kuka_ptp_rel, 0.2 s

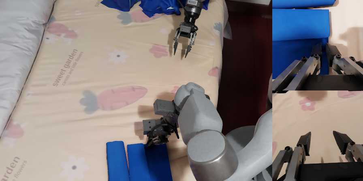R joints 11 28 -78 74 45 16 -56, 442 -239 70, 0 71 -70, 100 0 0, 51. L joints -10 -41 82 -111 -130 -16 -68, 430 236 22, 38 19 -90, 44 -90 0, 13. Camera 275 777 1005, 23 -60 -76, -93 -36 0

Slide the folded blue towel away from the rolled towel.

R: GRIP(49.8)
L: PTP_REL {A1 -0.38, A2 0.19, A3 -0.10, A4 -0.40, A5 -0.19, A6 0.13, A7 -0.31}
L: GRIP(0.0)
